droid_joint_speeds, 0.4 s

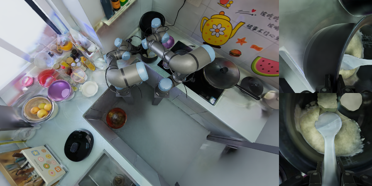R joints -58 -85 -119 -64 80 -107, 456 -133 172, 10 -10 -99, 66 75 -1, 26. L joints -68 -73 -143 -56 51 1, 382 37 141, 24 -60 -77, 29 -71 64, 14. Camera -352 -19 1207, 26 4 -97, 4 -100 -3

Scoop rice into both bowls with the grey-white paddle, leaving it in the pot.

[-0.16, -0.13, 0.08, -0.02, 0.29, -0.26, 1.00, 0.00, 0.00, 0.00, 0.00, 0.00, 0.00, 1.00]
